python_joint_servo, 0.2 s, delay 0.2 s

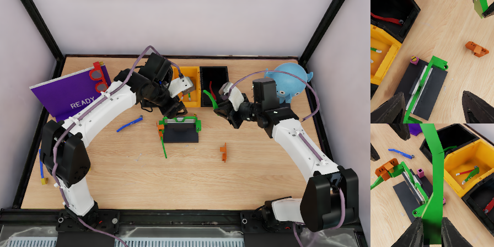R joints 13 77 55 -23 -36 -31, 328 -128 207, 44 70 -57, 85 -52 2, 17. L joints -33 103 94 -50 23 23, 337 1 210, 18 -57 -80, -90 -42 10, 55. Camera -164 -6 964, 50 -1 -87, 0 -100 1
right.servo_j([0.230, 1.341, 0.960, -0.397, -0.627, -0.533])
right.gripper.move(0.017)
left.servo_j([-0.572, 1.801, 1.633, -0.870, 0.397, 0.395])
left.gripper.move(0.055)

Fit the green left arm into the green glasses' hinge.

right.servo_j([0.238, 1.362, 0.946, -0.239, -0.667, -0.493])
right.gripper.move(0.000)
left.servo_j([-0.710, 1.654, 1.618, -0.614, 0.204, -0.496])
left.gripper.move(0.042)
